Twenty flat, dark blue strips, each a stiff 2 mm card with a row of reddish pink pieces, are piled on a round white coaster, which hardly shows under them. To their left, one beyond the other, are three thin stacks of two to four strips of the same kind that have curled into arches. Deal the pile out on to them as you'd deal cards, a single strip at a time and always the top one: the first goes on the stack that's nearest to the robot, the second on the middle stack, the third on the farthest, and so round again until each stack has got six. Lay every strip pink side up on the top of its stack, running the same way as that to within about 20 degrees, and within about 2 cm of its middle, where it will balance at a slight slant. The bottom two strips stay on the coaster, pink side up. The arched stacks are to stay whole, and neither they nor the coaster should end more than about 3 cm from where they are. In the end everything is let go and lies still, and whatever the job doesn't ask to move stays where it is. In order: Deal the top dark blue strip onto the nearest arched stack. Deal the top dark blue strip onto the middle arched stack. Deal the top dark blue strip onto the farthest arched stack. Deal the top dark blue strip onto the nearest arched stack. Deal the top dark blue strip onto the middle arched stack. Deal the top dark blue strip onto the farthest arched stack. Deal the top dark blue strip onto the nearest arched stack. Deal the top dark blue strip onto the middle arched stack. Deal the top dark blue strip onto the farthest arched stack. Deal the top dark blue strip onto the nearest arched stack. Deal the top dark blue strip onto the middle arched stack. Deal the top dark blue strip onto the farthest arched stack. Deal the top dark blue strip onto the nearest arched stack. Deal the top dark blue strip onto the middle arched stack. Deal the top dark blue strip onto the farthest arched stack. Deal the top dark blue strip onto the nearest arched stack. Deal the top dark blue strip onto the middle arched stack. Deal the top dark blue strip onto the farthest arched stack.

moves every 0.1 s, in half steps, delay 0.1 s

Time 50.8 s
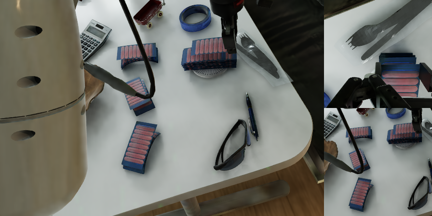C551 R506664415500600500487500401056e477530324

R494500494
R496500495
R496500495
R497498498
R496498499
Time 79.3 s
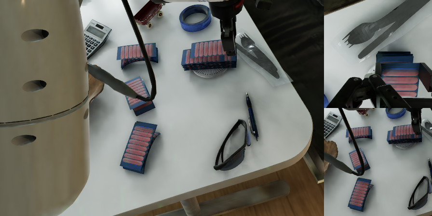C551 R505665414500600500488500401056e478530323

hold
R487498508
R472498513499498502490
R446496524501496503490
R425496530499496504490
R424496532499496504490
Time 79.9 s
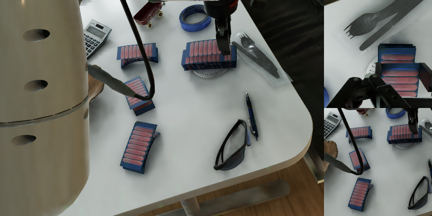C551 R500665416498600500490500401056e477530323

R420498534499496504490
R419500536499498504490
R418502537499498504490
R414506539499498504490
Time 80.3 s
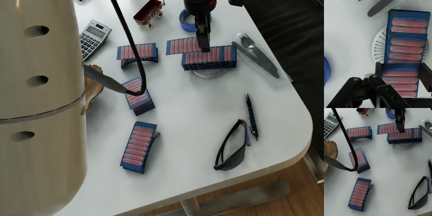C551 R488663420494600500494500400056e474530324

R413510541499498504490
R415514542499500504490
R414518544499500504490
R413520546498500506490
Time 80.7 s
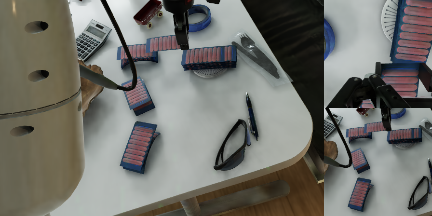C551 R474662424491600500498500400056e471530326

R414520547498500506490
R418528544500500507490
R428534541499500504490
R438538536499500504490
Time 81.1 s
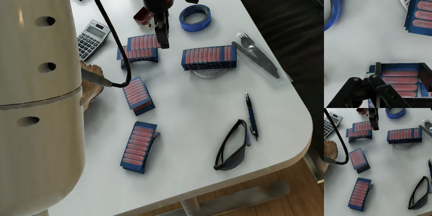C551 R460662429487599500502500400056e469533329

R449538534
R465532527
R477536523
R485536519
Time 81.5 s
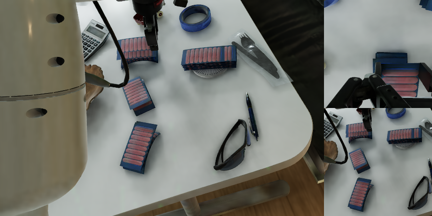C551 R453665431485599499504500400056e467536332

R489538517
R492538516500504500490
R492538516
R491538518
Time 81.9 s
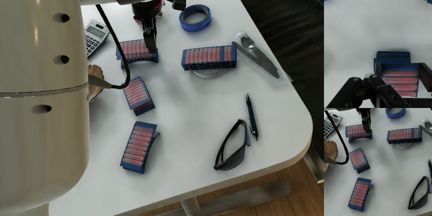C551 R451668432484599498504499400056e467538333

R491536518
R492530519
R494526520
R497522519
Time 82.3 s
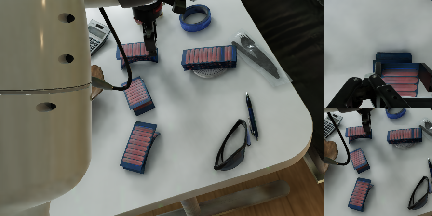C551 R451670432484599498504498400056e467540334

R497522519
R498522518
R496522517
R497520515502504497514
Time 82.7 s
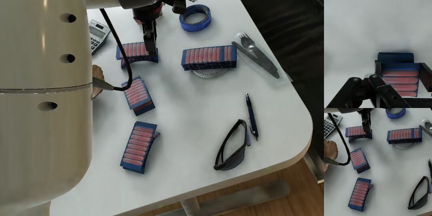C551 R450671432483599498503499400056e467541335

R501514510502502497514
R506508506501502496514
R509502504501500496505
R509498501
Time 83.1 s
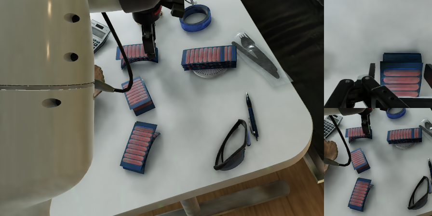C551 R449674434484599499502500400070e466543336

R507496497
R503498495
R501498496
R501498496
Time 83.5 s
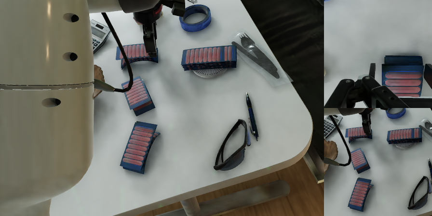C551 R450673434485599500502500400070e466543336

R501498496
R501498496
R501498496
R501498496
R501498496
R501498496
R501498496
R503484495
R506468494
R531452478499506494500
R555440460498510489500
R574452441497512486500
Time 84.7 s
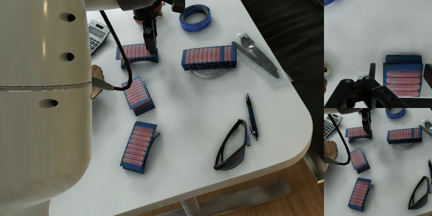C551 R452670435487599501501501400070e466541335

R582464429497512486500
R578480425497512486500
R568494432499512487500
R554502442501510491500
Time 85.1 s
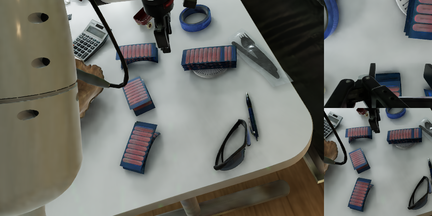C551 R464666427494600499495499400070e466533330

R541506453503508492500
R532506461502506494500
R527504470502506494500
R519506479
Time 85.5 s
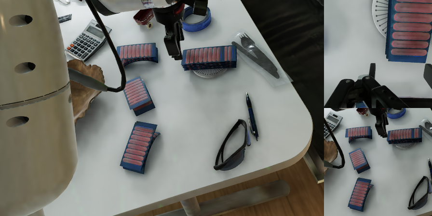C551 R472667421499600499490499400070e467530328

R512508486
R504512491
R503514492
R503516495
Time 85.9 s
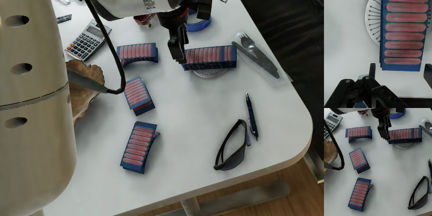C551 R474669419500600499489499401070e467530327

R502518497
R501514498
R499512502
R499510504
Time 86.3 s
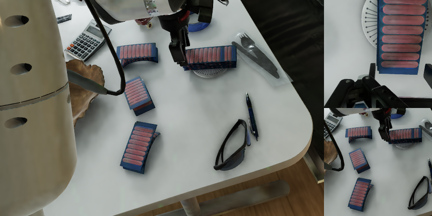C551 R474670418500600499489499401070e467530327

R499510504
R499510504
R499510504
R499508504
R499506502
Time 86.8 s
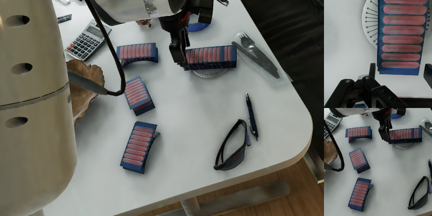C551 R474670418500600499489499401070e467530327

hold
hold
hold
hold
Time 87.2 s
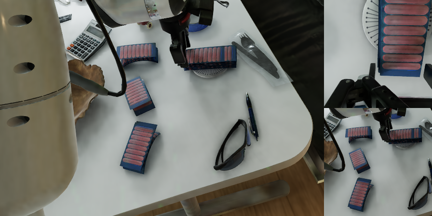C551 R474671418500600500489500401070e467531328

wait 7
R497500501
R494500501
R494500501500500500493
R497500501500500500493
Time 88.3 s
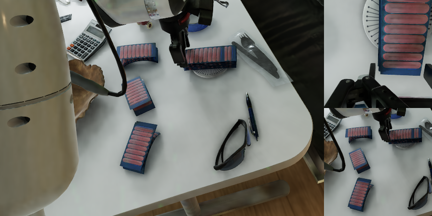C551 R474671418500600500489500401069e468531328

R497500501500500500477
R498500499500500500483
R500500500500500500485
R500500500500500500489
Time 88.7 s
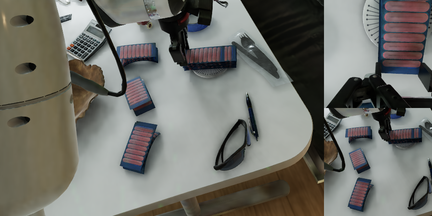C551 R473671418500600500489500401056e468531328

R500494500500500500489
R500486500500500500489
R500476500
R500464500
R498462499
R499464494
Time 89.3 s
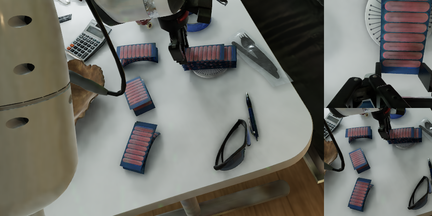C551 R473669419500600501489501401056e467530327

R499474490
R499482487
R500488486
R498490484
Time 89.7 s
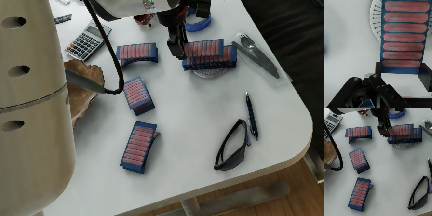C551 R474667420500600502489502401056e467529326

R498490484
R499490487
R498492492
R498494496
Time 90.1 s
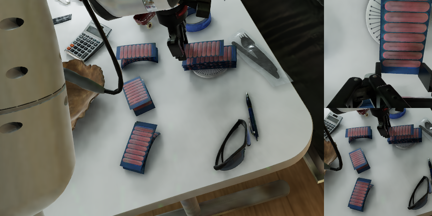C551 R474666419500600500489500401056e467528326

hold
hold
hold
hold
